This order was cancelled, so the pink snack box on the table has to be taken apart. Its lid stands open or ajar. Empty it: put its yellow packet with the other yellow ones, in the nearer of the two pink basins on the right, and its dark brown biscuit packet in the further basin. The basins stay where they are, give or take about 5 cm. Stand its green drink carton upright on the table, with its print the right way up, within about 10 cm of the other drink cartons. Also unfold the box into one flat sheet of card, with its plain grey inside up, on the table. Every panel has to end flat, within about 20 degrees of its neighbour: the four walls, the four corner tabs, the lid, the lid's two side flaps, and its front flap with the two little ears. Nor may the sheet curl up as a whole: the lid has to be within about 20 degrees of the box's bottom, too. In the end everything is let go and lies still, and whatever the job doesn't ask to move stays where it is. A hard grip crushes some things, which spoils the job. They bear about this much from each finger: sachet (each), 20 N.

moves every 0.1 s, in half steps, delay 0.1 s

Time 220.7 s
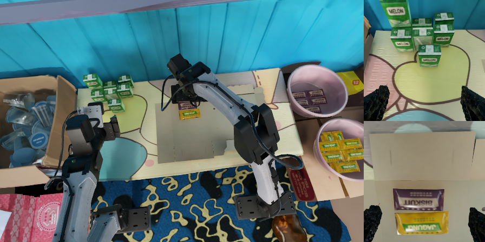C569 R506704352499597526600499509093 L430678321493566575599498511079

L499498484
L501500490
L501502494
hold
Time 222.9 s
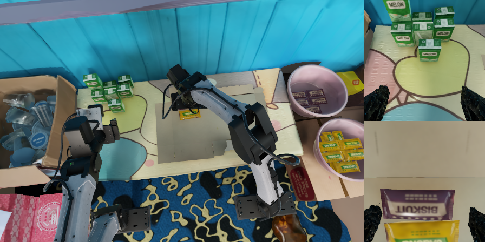C569 R505716349499597524600498509092 L430678320493567574599498512079

R489524509504502502495
R489520509502502503495
R493520507501502502495
R493518504501502502495
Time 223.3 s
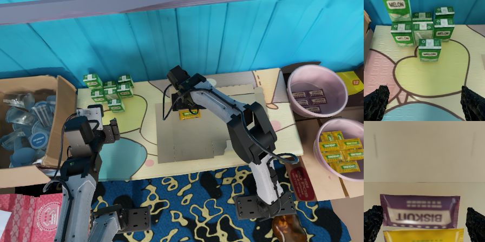C569 R505716349499597526600499509086 L430678320493567574599498512079

R493518504500502500495
R495516503500502500495
R497512502500502500495
R497504502500502500495
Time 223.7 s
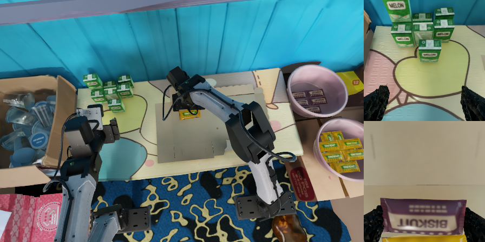C569 R504718350499597526600499508078 L430678320493567574599498512079

R498504501500500500495
R498504501500500500495
R498504501500500500495
R498504501500500500495
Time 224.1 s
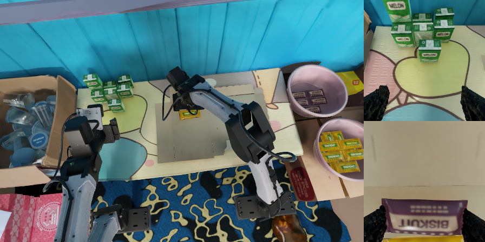C569 R504718350499597526600499508074 L430678320493567574599498512079

R500504500500500500495
R499504498
R499504498
R499504498498500501508
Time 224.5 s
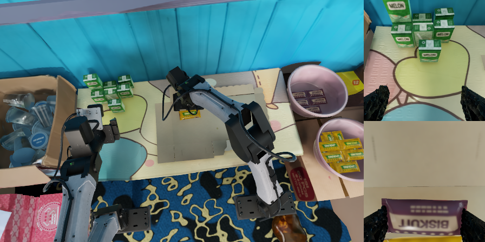C569 R504718350499596526600499508072 L430678320493567574599498512079

R499486498
R499470498
R499438498
R498406501
R499400498
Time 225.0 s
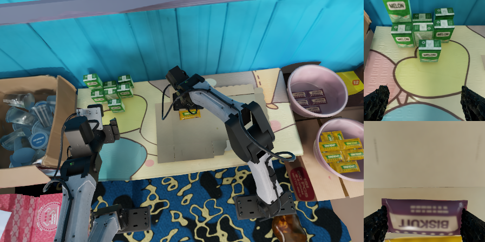C569 R504715351499596526600499508072 L430678320493567574599498512079

R503408493
R512436485
R512446485
R508450490
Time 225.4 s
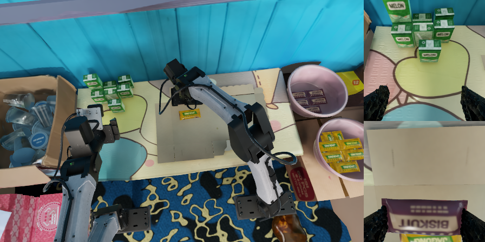C569 R503710351499597525600499508072 L430678320493567574599498512079

R506450494
R502450496
R502450496
R502454499
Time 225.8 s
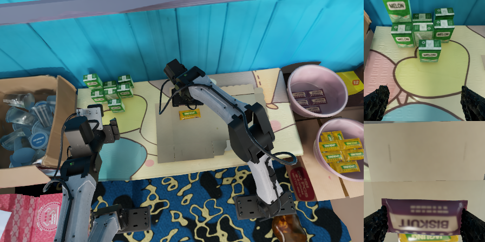C569 R504709350500597524600498508072 L430678320493567574599498512079

R502458499
R500464500505500504500
R498472501
R498486504
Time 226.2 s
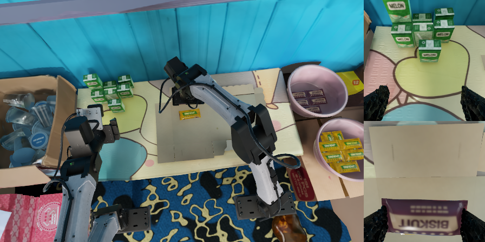C569 R504704350499597526600499508072 L430678320493567574599498512079

hold
R500506500
R500506500
R500506500
R500506500
R500506500
R500506500
R500506500
R500506500
R500506500
R514504503
R528502503
R566496507501498497500
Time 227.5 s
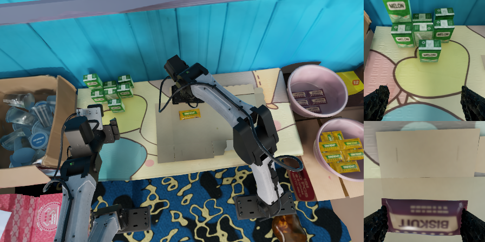C569 R505704350499597525600499508072 L430678320493567574599498512079

R601490509
R640474522506498498500
R654464532512496500500
R658466532514494500500
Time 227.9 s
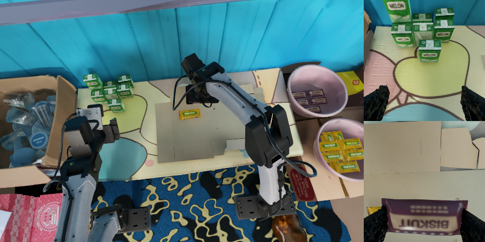C569 R528701351502597525600497503072 L430678320493567574599498512079

R655470531513490499500
R654476529511488498500
R654476529511486498500
R655478527511484498500
